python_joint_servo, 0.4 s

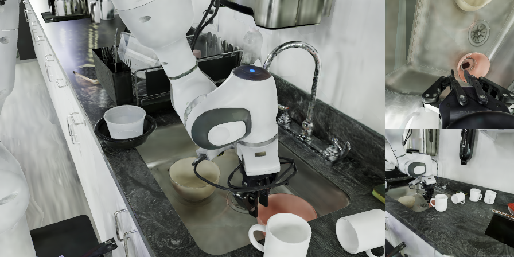R joints 15 16 -12 -140 15 165 61, 522 14 138, 15 1 -99, 94 30 15, 34. Camera 86 -514 727, 39 77 -50, 89 -45 0
arm.servo_j([0.270, 0.283, -0.206, -2.447, 0.266, 2.881, 1.057])
arm.gripper.move(0.034)

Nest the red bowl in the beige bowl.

arm.servo_j([0.274, 0.294, -0.229, -2.414, 0.270, 2.865, 1.111])
